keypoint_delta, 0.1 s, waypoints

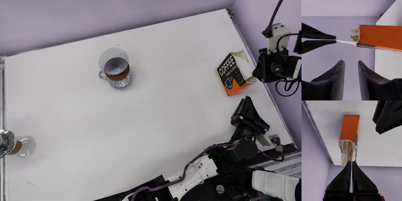R 352 582 298, -16 80 58, -96 2 -28, 1. L 333 637 212, 53 -6 85, 2 100 5, 20. Camera 781, 0 95 32, 100 0 0

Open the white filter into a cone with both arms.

R499493499495500498504499500 L500500500500496500500505500
